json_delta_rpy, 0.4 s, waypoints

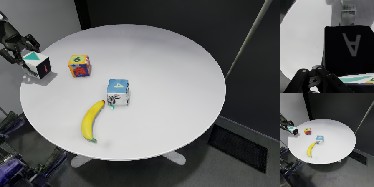R 488 230 103, 12 -53 -84, 97 25 -2, 67. Camera 239 -424 517, 59 34 -73, 52 -85 3

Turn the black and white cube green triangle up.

{"arm": {"position": {"x": 16.1, "y": 21.6, "z": -20.0}, "rotation": {"roll": -10.4, "pitch": -4.2, "yaw": -12.3}, "grip": 0.32}}
